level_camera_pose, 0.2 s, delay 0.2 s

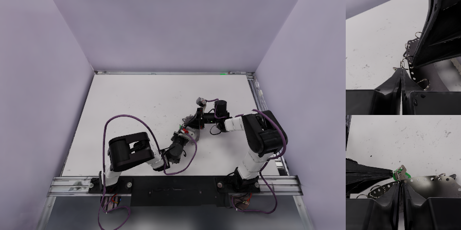R 83 771 407, -98 20 9, 17 46 87, 2. L 50 764 383, 29 3 96, 92 27 -28, 2. Camera 854, 0 86 52, 100 0 0
R521693352402520509517546587002 L513691346529503596592527472002

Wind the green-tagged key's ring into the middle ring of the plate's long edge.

R521691353402520508516546587000 L513691345530503595592527471000
